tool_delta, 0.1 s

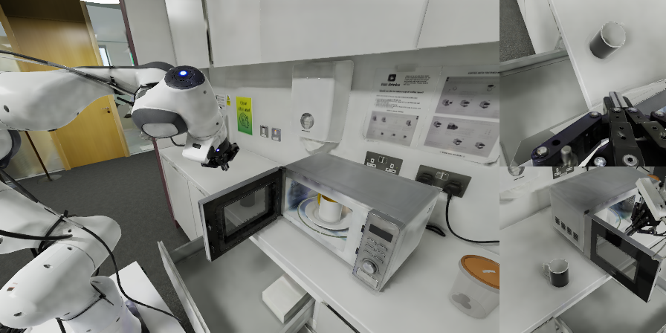R -90 277 606, 9 81 57, 91 -31 29, 0. Camera 593, -1 42 91, 100 3 0

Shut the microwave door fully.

R497451494504483492501
